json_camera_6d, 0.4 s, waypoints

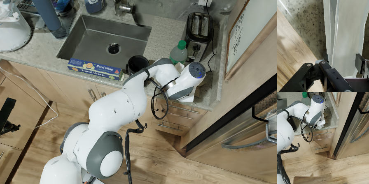R 213 10 1027, -3 27 96, 77 -61 19, 50. Camera 942, 0 -44 -90
{"arm": {"position": [0.213, 0.010, 1.027], "rotation": [-0.641, -0.743, 0.193, 0.767, -0.611, 0.194], "gripper": 0.050}}

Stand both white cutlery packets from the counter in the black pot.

{"arm": {"position": [0.213, -0.048, 0.873], "rotation": [-0.763, -0.443, 0.471, 0.552, -0.825, 0.118], "gripper": 0.010}}
